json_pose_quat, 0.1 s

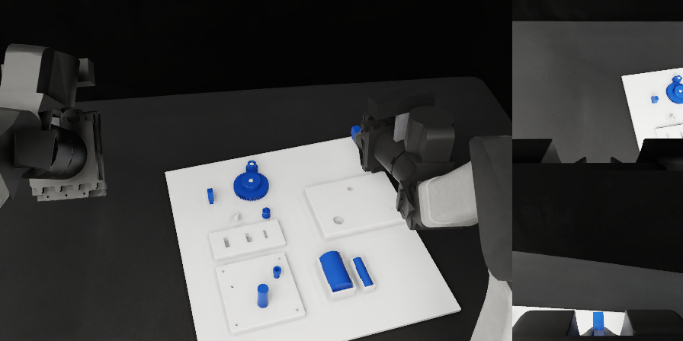R 477 -251 89, 96 19 -21, 20 -98 1, 9. L 325 170 195, 65 -2 -76, -2 -100 1, 27. Camera -126 4 706, 67 -8 -74, -13 -99 0
{"right": {"position": [0.477, -0.251, 0.089], "rotation": [0.060, -0.774, -0.079, -0.625], "gripper": 0.009}, "left": {"position": [0.325, 0.170, 0.195], "rotation": [0.007, 0.938, -0.006, 0.348], "gripper": 0.027}}

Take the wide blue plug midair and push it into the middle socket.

{"right": {"position": [0.424, -0.215, 0.080], "rotation": [0.067, -0.774, -0.074, -0.625], "gripper": 0.000}, "left": {"position": [0.324, 0.095, 0.186], "rotation": [-0.009, 0.946, 0.063, 0.318]}}
